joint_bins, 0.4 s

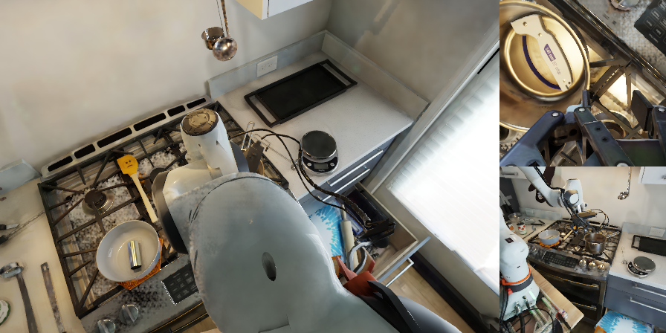R joints 3 -9 2 -145 -5 143 -51, 474 30 200, 11 -7 -99, -85 50 -13, 46. Camera 99 36 903, 53 -12 -84, -22 -97 0

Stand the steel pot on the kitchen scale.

126 130 125 129 126 131 118 133
